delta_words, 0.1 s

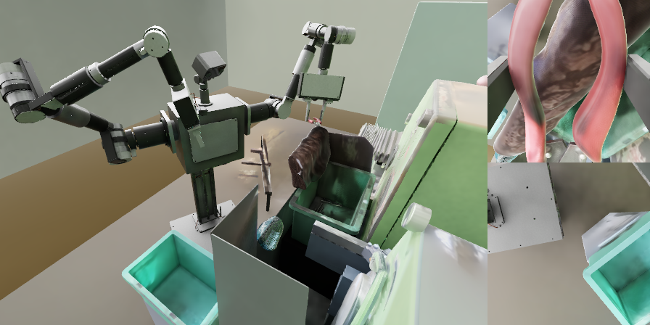R -142 358 674, 23 97 11, 27 4 -96, 82. L 274 380 859, -8 97 -21, 100 7 -3, 47. Base. Head 24 39. Camera 930, 0 56 83, 100 0 0

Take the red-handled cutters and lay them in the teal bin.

R right 42 up 9 away 10 ccw 5 tipright 2 L left 51 down 2 near 28 tipnear 2 cw 15 close 44 B500500500 E499499
